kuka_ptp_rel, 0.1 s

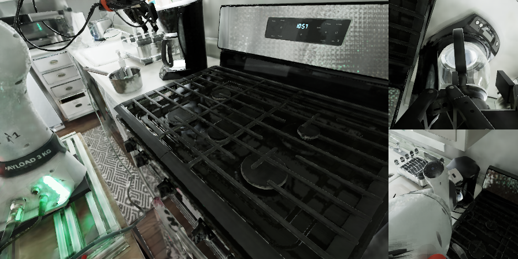R joints 44 -7 -14 -139 -16 159 22, 504 292 245, 42 17 -89, -37 93 0, 52. Camera 128 -504 367, 43 67 -60, 78 -61 -12

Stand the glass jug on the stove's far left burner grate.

PTP_REL {A1 -0.11, A2 0.25, A3 -0.25, A4 0.05, A5 1.58, A6 0.63, A7 -2.71}
GRIP(52.5)
